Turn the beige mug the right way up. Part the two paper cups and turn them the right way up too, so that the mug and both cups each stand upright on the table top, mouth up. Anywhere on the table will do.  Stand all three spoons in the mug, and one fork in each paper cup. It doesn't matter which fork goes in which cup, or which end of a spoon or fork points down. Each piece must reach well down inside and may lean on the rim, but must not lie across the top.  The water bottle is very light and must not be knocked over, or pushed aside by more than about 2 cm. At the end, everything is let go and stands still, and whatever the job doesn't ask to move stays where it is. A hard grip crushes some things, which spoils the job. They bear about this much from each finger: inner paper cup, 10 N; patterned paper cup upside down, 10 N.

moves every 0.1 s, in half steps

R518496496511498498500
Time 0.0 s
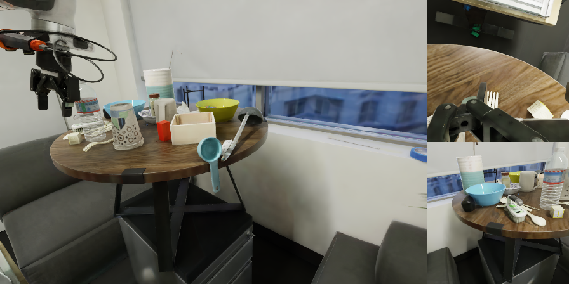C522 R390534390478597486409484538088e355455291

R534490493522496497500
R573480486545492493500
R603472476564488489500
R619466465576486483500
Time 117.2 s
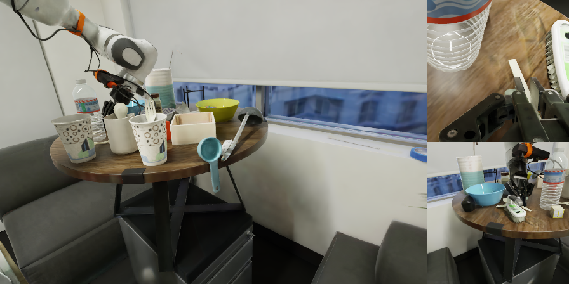C522 R390559443443578474436477573012e377461364

R500502500500500500486
R500502500500500500490
R500502500500500500490
R500502500500500500490
R509498499495508496490
R518494496492514493490
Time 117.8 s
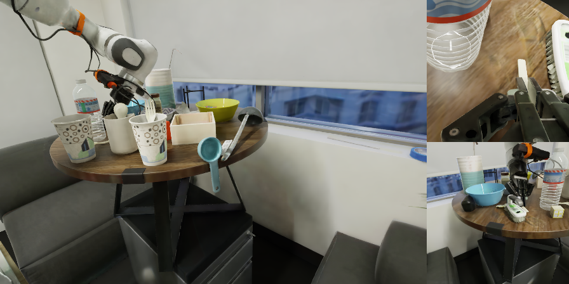C522 R390559443443578474436478574010e377461364

R528494493487522489490
R535494492483526488490
R538494488482530485490
R539496487480530484490
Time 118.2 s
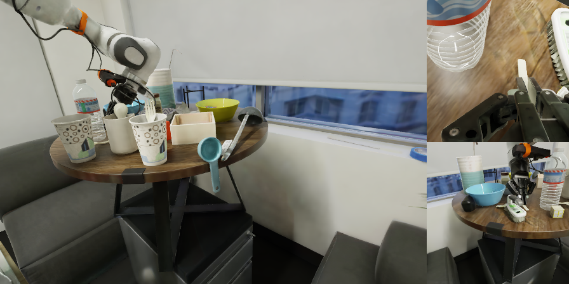C522 R394559443443579476445484582010e377461363

R536496488482526485490
R533496486483524488490
R524496487487516489490
R517496489490510492490
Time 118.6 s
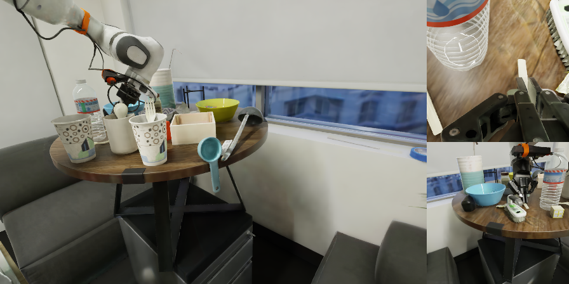C522 R397559442443579478452491587010e378461363

R510496489492506493516
R510496491494504493516
R510494491494502493516
R508494490494502493507
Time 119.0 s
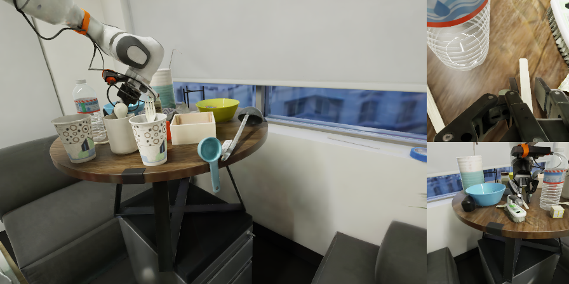C522 R398560441444580477453493588026e378461363

R522494499495502490500
R532494512498502487500
R543494522502502482500
R551494529501500479500
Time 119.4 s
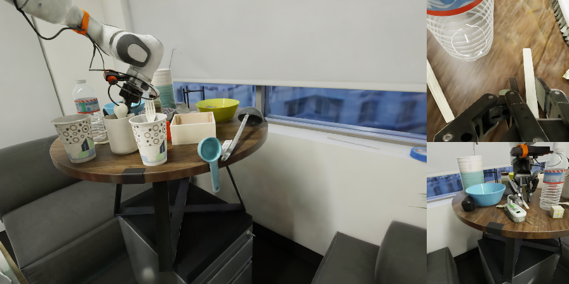C522 R403560442449583477454496589026e378461363

R549496529501500479500
R544498527500500483500
R530502522500500487500
R520506516498498493500
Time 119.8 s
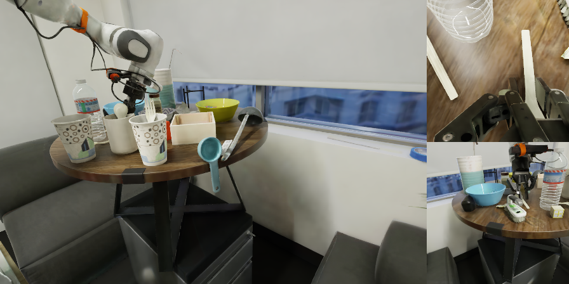C522 R407559444455587478455499589026e377461363

R512506513
R511504510
R509502510
R509500510
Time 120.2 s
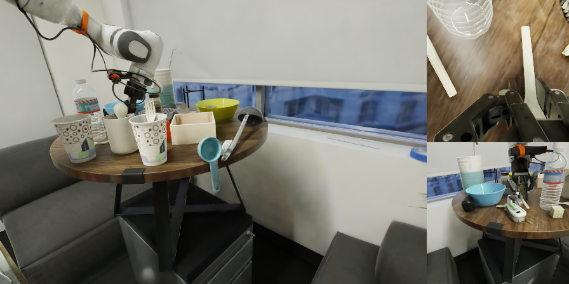C522 R408560445456587478455499589026e377462364

R508500507
R506500507
R503500503
hold
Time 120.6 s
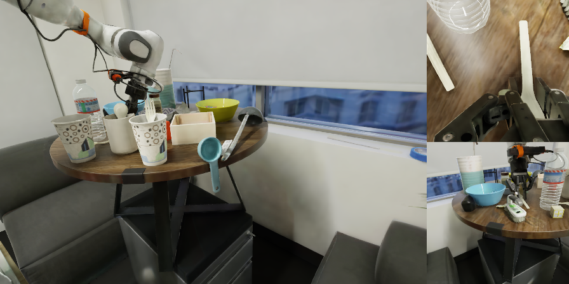C522 R409560447457588478454500589026e377463365

R499498497
R498498495
R498498495
R499498496
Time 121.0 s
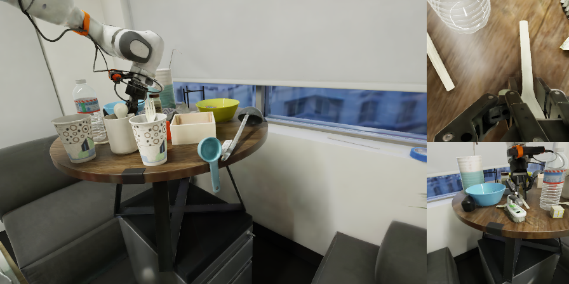C522 R409560446457588477454501589026e377463366

R499498497
hold
hold
hold
R500498500502500501474
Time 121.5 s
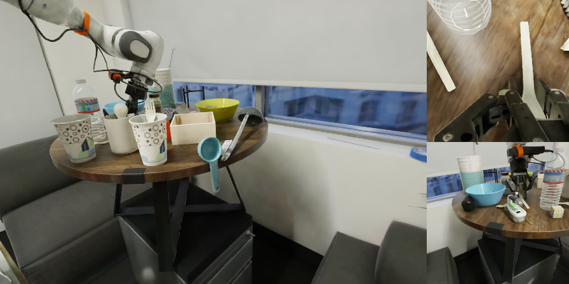C522 R409560446457587477454501589024e377463366

R500496500502500501474
R500496500502500501478
R500496500502500501485
R505474498502500501485
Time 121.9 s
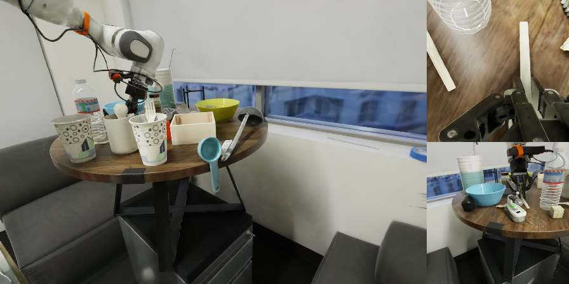C522 R409560446457587477454501589015e377463366

R511452498502500501485
R529410498
R544374497
R549344505508498501490
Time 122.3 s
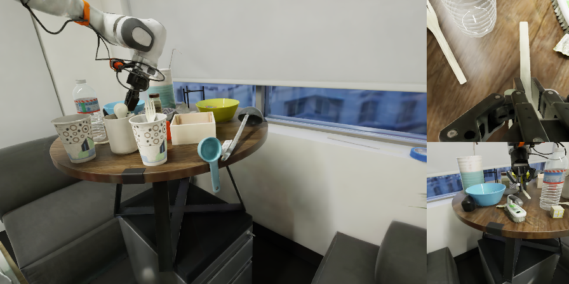C522 R413549446457587477453500588015e379462365

R548328515513494498490
R542322524518492498490
R538322531520490499490
R537338522524486498490
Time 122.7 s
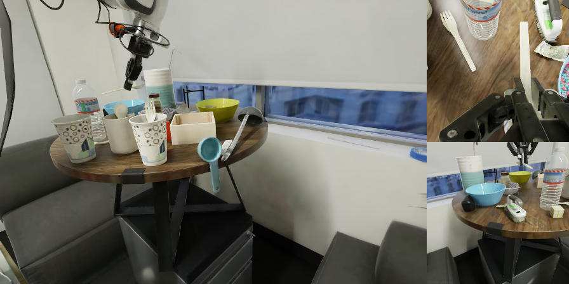C522 R420522448458589483450493586015e382461362

R538352514529482498490
R540384485538476495490
R539404459547472494490
R540434414559466490490
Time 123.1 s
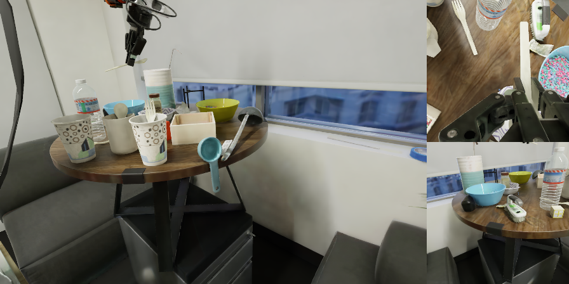C522 R427503446463593495439481577015e384458355

R539458380569460487490
R523488349578454484490
R502512330583450483490
R473538328587444478490e460508145
